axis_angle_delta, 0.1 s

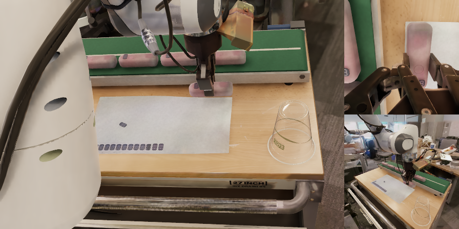R 558 -68 50, 0 0 -100, -100 -2 0, 30. Camera -120 -195 697, 66 22 -72, 15 -98 -16

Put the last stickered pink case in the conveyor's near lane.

position: -0.3 0.2 2.9; rotation: 0.70 0.71 0.10 0.3; gripper: 0.0
